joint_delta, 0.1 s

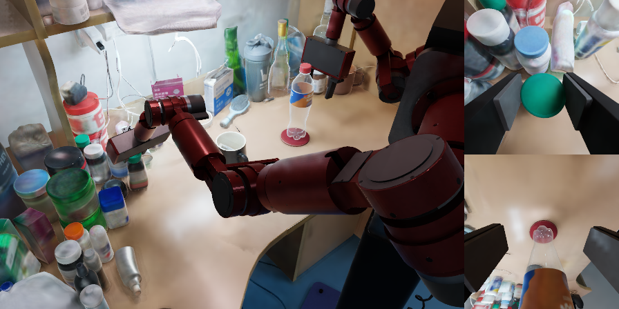R joints 139 -95 62 95 35 -130 -23, 367 -283 148, 4 18 -98, -95 30 2, 77. L joints -137 -103 123 -45 -7 55 -15, 688 227 115, 56 -20 -80, -34 -94 0, 42. Camera 57 750 798, 39 -64 -66, -85 -52 0

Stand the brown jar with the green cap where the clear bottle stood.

R500500500500500500500499 L512506500445504542496496
